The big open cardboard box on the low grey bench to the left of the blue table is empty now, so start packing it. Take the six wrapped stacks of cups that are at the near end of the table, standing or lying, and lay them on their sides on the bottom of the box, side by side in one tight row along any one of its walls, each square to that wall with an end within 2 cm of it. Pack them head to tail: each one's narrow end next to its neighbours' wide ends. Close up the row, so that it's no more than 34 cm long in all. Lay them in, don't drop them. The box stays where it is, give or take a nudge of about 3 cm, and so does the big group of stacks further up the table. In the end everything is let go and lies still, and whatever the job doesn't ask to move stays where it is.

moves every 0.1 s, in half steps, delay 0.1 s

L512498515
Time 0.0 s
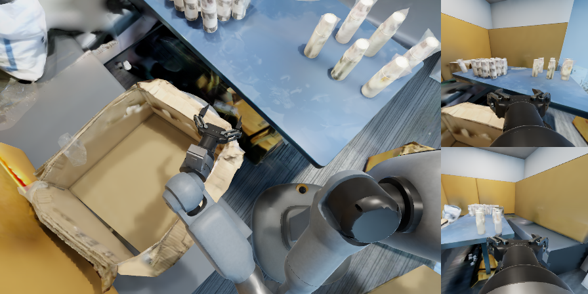C573 R727663339458524588590497544104e704683214 L506670333536530588592501462104e535670197

L524494528
L544490550501506498500
L552488565501510498500
L564488580503522495500e422492547
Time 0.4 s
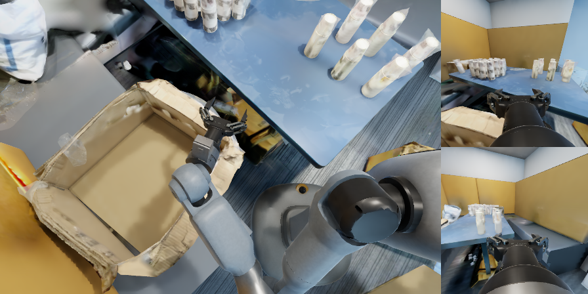C573 R727663339458524588590497544104e704683214 L512669341538530588592500461104e531671201

L570488587505534489500e397482569
L569498589505540489500
L564500589507540490500
L568500587510540489500
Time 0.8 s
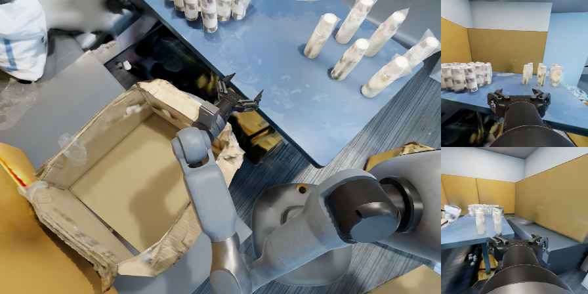C573 R727663339458524588590497544104e704683214 L527667359560523576579497439104e513670216

L571504586510540489500
L572512584508538493500
L570512583512534495500
L570518583510530494500
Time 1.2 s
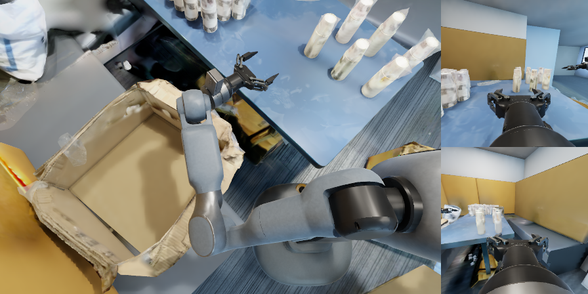C573 R727663339458524588590497544104e704683214 L544668376581513557557498418104e500669243

L571522586505528494500
L569524585504524493500
L567528584504524493500e535512637
L561530570503518495500e532504609
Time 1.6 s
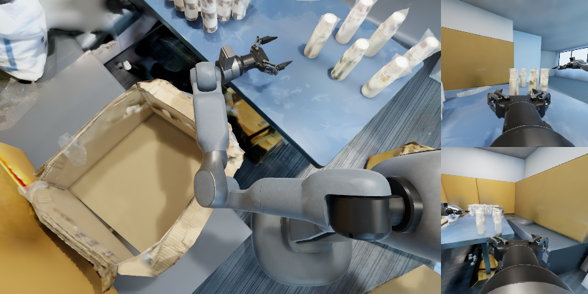C573 R727663339458524588590497544104e704683214 L561673392592507538539501408104e503672270

L551530558499508497500
L543528535
L537522524
L518512514
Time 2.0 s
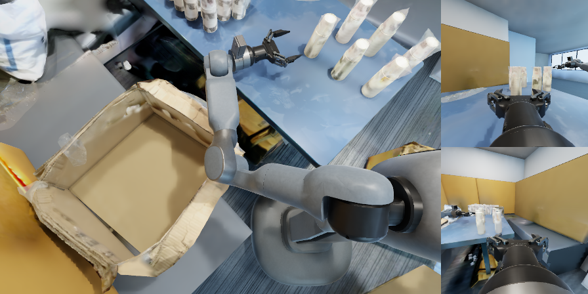C573 R727663339458524588590497544104e704683214 L572678402594505532533500405104e509674285

L507504504e496494507
Le494492504
hold
hold
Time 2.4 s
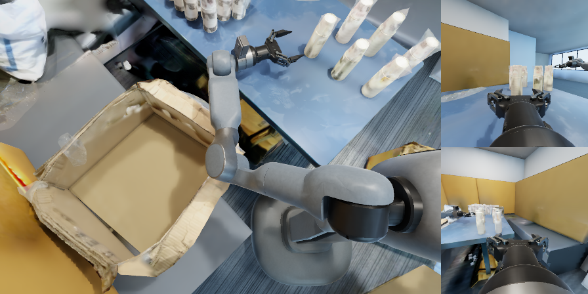C573 R727663339458524588590497544104e704683214 L573679403594505533533500405104e509674286

hold
L516502508
L534506513
L557512516501502498493
L567516519500502500493
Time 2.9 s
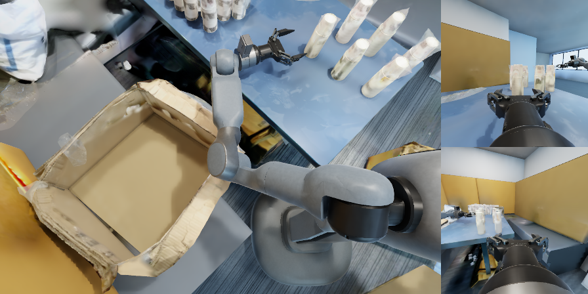C573 R727663339458524588590497544104e704683214 L577680405594505533533500406104e511675287

L564516519500502500482
L555512515500502500486
L540508514500500500484e509500514
L533504510500500500490e503498511
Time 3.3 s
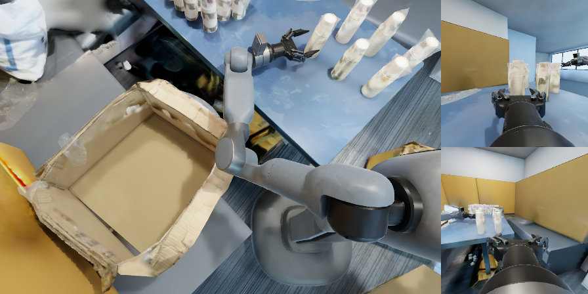C573 R727663339458524588590497544104e704683214 L589683408595505532532500405086e516677291

L516502504500500500460
L506500501500500500462
L503500499500500500473
L503500499500500500490
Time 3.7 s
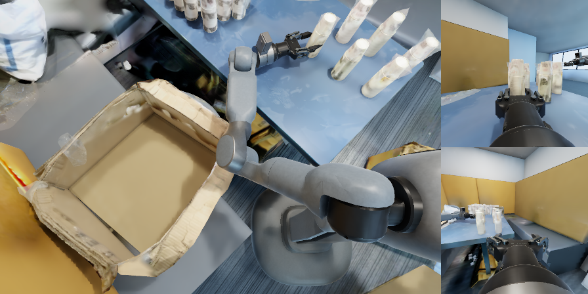C573 R727663339458524588590497544104e704683214 L592683409594505532532501405051e517677292

L503500499500500500491
L501500498498500499491
L499490497
L495476497
L487458498
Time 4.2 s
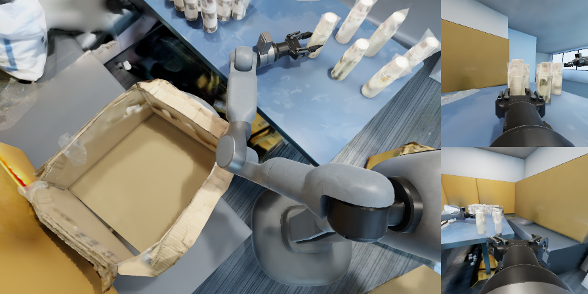C573 R727663339458524588590497544104e704683214 L592682409595505532532500405051e516677292

L483446498
L484444496
L487450495
L492470498
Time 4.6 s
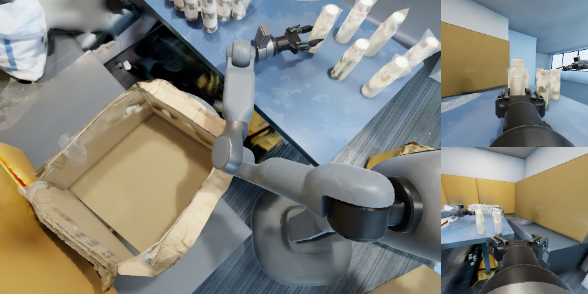C573 R727663339458524588590497544104e704683214 L590673408595505532532499405051e513675291

L497486501
hold
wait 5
L485484499
L471472496
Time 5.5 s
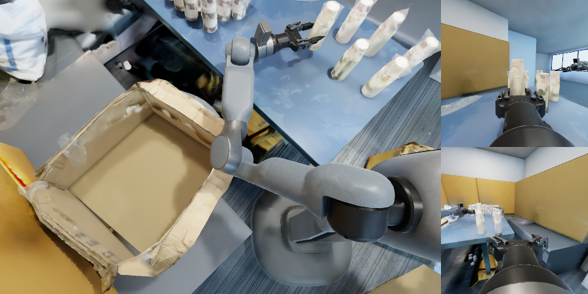C573 R727663339458524588590497544104e704683214 L589670408595505532532499405051e512673291

L441466492500498504490
L421472488498498508490
L391480485494494515490
L377490482490490520490
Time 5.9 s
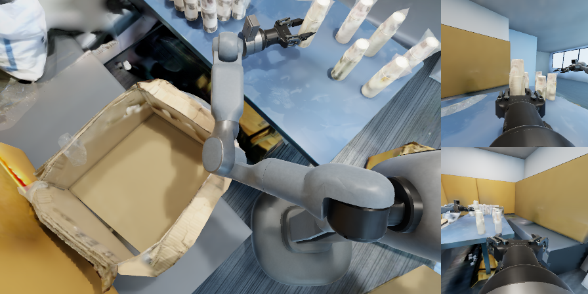C573 R727663339458524588590497544104e704683214 L575665406594510534534500406051e505668288

L369498475488488523490
L375504472485486524490
L374512469483486525490
L376512466482486527490
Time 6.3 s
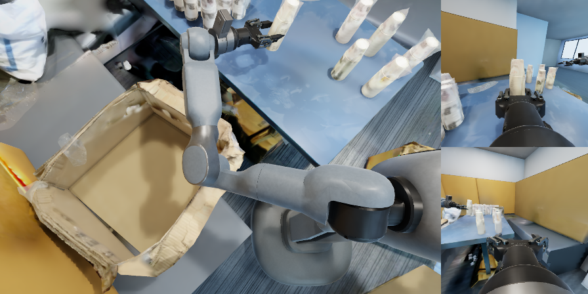C573 R727663339458524588590497544104e704683214 L548664401587528540543497410051e494656279

L374518465483484525490
L374518460484486523490
L375526454482486522490e471432456
L376526452482484522490e474430455
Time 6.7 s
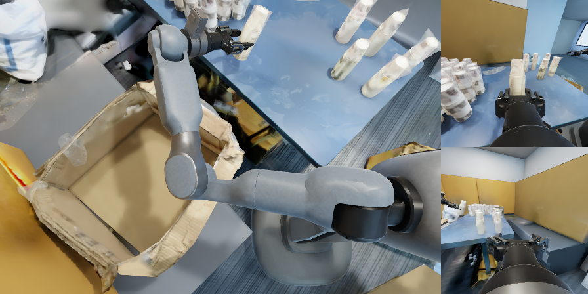C573 R727663339458524588590497544104e704683214 L522667393576548544553495415051e486643270

L378530449483486520490
L380532445483486520490
L380534441483486520490
L382534437485488520490
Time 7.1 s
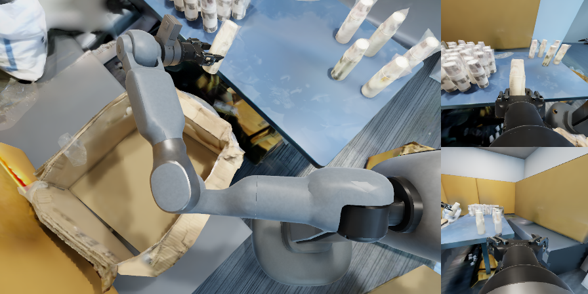C573 R727663339458524588590497544104e704683214 L500672384564562545561494421051e482631263

L383540435485488520490
L384540433484486519490
L384540432484488519490
L384544432485488520490
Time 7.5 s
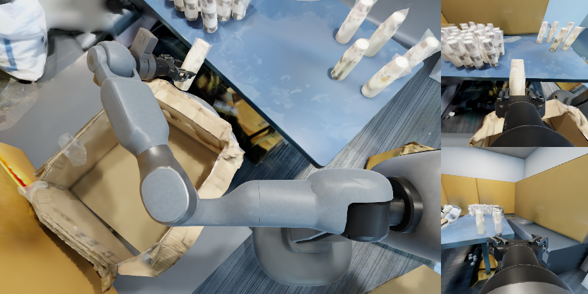C573 R727663339458524588590497544104e704683214 L472679369548576543569496428051e481620256

L387548431485488520490
L386550428485488520490
L390554430485490520490
L389558427485490521490
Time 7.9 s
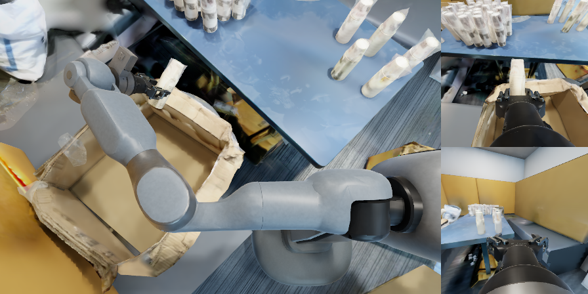C573 R727663339458524588590497544104e704683214 L449688356534586538575500434051e481614254

L397562434487490520490
L398570432487490520490
L405582435486490522490
L410590443487490525490
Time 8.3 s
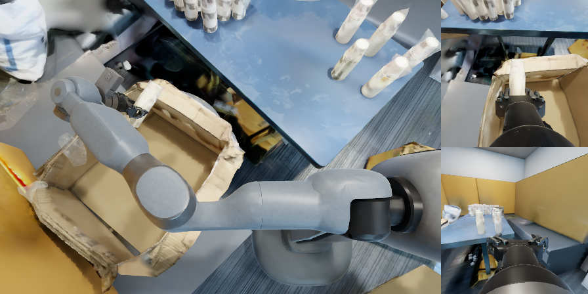C573 R727663339458524588590497544103e704683214 L427700342517593532579507439051e481616255

L427604454486490527490
L436614463487490529490
L459626479487490529490
L477630493486490531490
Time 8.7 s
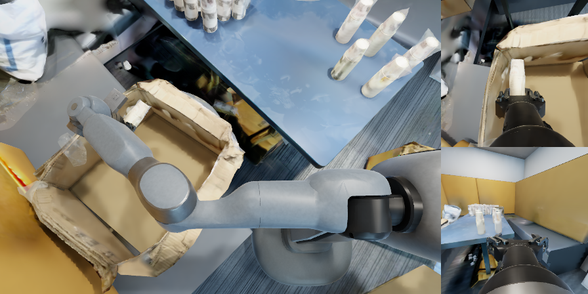C573 R727663339458524588590497544103e704683214 L411721335493597525581520445051e481621256

L497624510489492526490e511588505
L508616520493494523490e518600509
L510600523498494517490
L513588523497496510490
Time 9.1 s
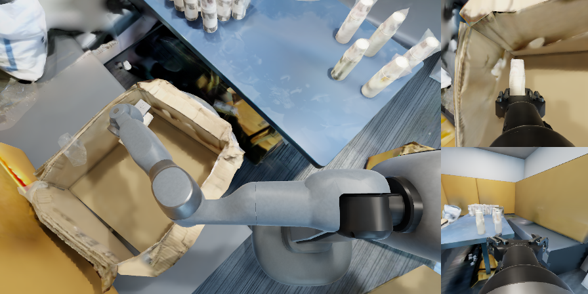C573 R727663339458524588590497544103e704683214 L408745337472595517579532448051e484637258

L505570521497496505490
L505562516
L499546511
L497536505
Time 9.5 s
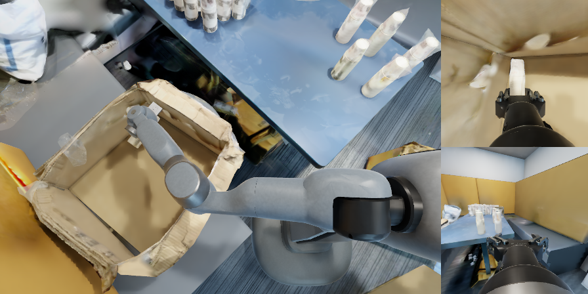C573 R727663339458524588590497544103e704683214 L410758341469594516578534449051e488649264

L496518500
L497508496
L497502496
hold
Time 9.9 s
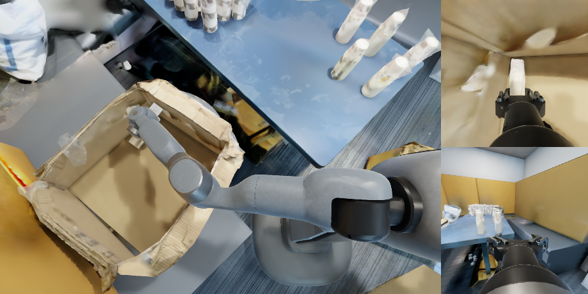C573 R727663339458524588590497544103e704683214 L410762342469594515579535449051e489652267

L502502496
L502502496
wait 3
L496504503
L495506506501500503490
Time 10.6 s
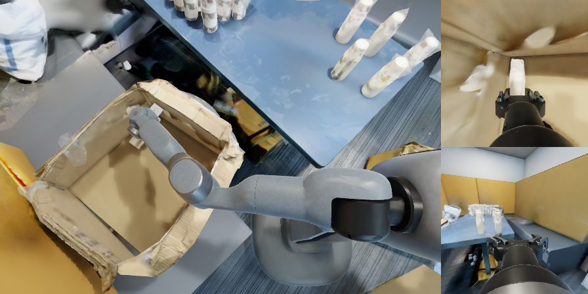C573 R727663339458524588590497544103e704683214 L410763342469594515579535449051e490653268

L499508506
L499510506
L498510508
L501508507499498497490
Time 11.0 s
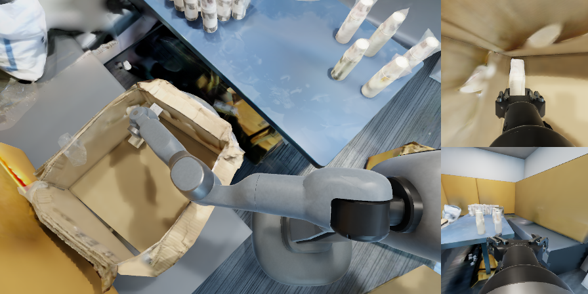C573 R727663339458524588590497544103e704683214 L409764343467593516578536449051e490654270

L499508506
L496508507
L500510504
L501510503
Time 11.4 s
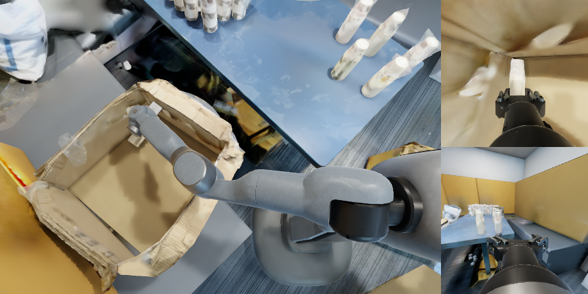C573 R727663339458524588590497544103e704683214 L408765344468594515579535450051e492655274

L504510502
L503510499
L502510501
L504512502
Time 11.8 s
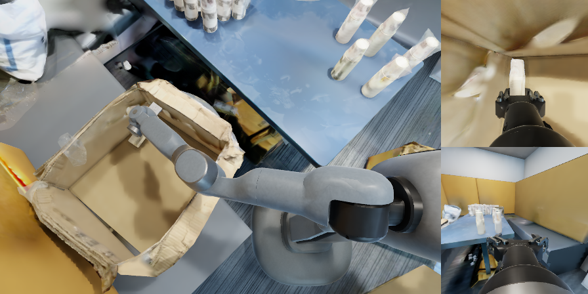C573 R727663339458524588590497544103e704683214 L408766344468594515579535450051e493656275

L504512502
L500500500
L500500500
hold
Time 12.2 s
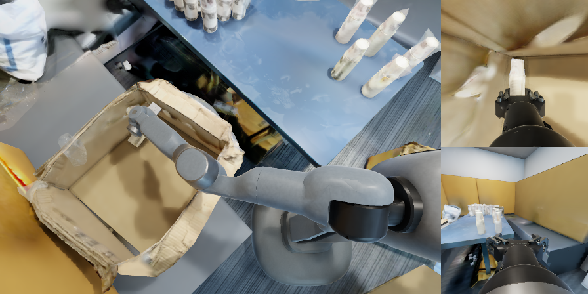C573 R727663339458524588590497544103e704683214 L407767345468593515579535450051e493656277

hold
L506504501
L505504503
L504502502
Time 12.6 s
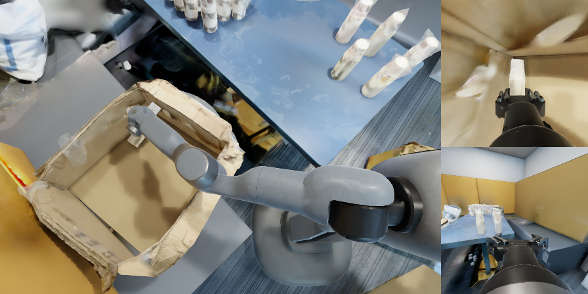C573 R727663339458524588590497544103e704683214 L407766344468594515579535450051e493656277

hold
hold
hold
L500500500502500501514
L500500500502500501506
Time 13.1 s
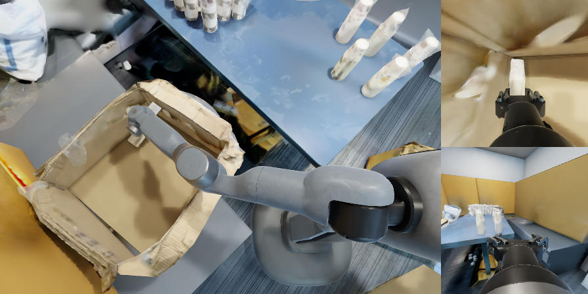C573 R727663339458524588590497544103e704683214 L407767345468594515579535450052e493656277

hold
L497498501
hold
hold
L502488496
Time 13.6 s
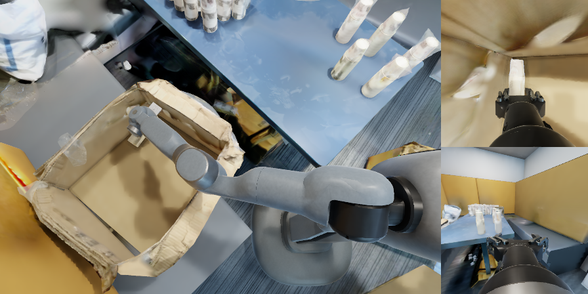C573 R727663339458524588590497544103e704683214 L407767345468593516579535450057e493656276

L507478495
L513456493
L522442493
L522410489497512501507
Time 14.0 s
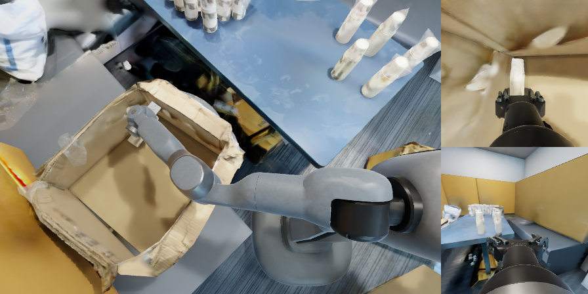C573 R727663339458524588590497544103e704683214 L408760342467593515580536451057e489651268

L525388486495520502507
L516378486492530507515
L515386488492540512512
L518400491492548516515
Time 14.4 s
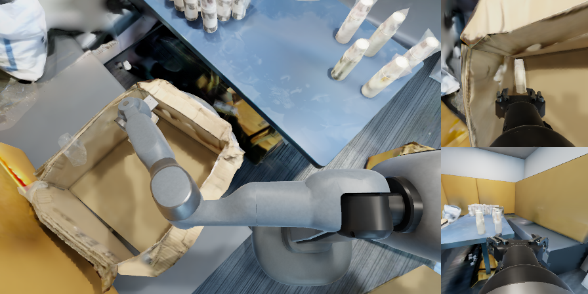C573 R727663339458524588590497544103e704683214 L410736340466593518570537439069e482628257

L521410490489552521510
L540424491489552521514
L555430497492552520510e537350533
L577438508501550516515e544376520
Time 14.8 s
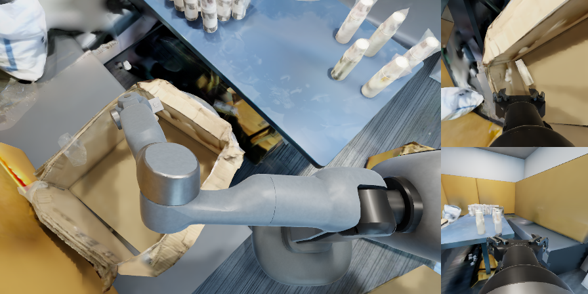C573 R727663339458524588590497544103e704683214 L413714341459587528536543417085e484593258

L591446511503550511510
L605458514505548507512
L608456522509546509508
L617464522510546507505
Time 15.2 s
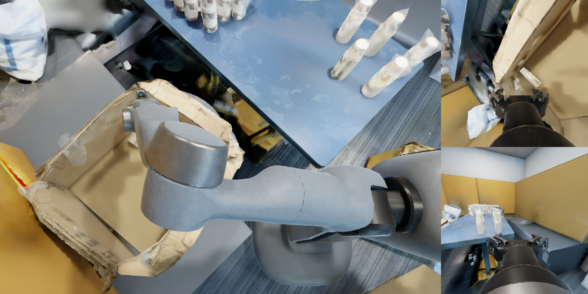C573 R727663339458524588590497544103e704683214 L430701345464581546500549413100e493572260

L619466523509544509500
L618468524508542511500
L621470526508542511500
L622472525508540511500
